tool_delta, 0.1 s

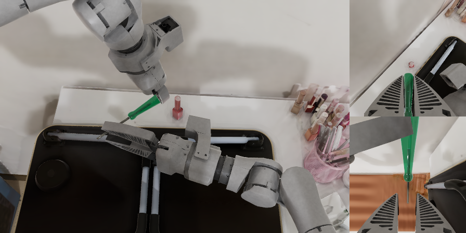R -137 736 388, -95 0 33, 0 100 0, 44. L -35 726 482, 18 97 17, 63 2 -78, 23. Camera 856, 0 86 50, 100 0 0

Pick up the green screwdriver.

R500500500500500500499 L492492498502501491477
